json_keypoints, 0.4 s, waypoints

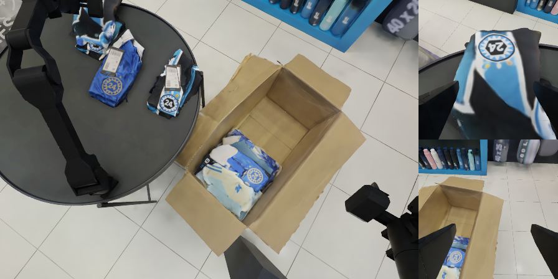R 347 -308 287, 76 0 -65, 2 -100 2, 86. L 454 733 102, 53 36 -77, 48 -87 -8, 86. Camera 147 0 753, 21 14 -97, 55 -84 0
{"right": {"points": [256.4, -307.9, 365.2, 346.4, -255.1, 285.7, 348.2, -361.0, 288.0]}, "left": {"points": [390.6, 689.4, 194.2, 479.6, 686.5, 97.9, 428.9, 778.9, 106.4]}}

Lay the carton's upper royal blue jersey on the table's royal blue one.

{"right": {"points": [256.4, -307.9, 365.3, 346.4, -255.1, 285.9, 348.3, -361.0, 288.2]}, "left": {"points": [389.8, 688.6, 198.1, 479.5, 686.3, 102.4, 428.7, 778.9, 111.2]}}
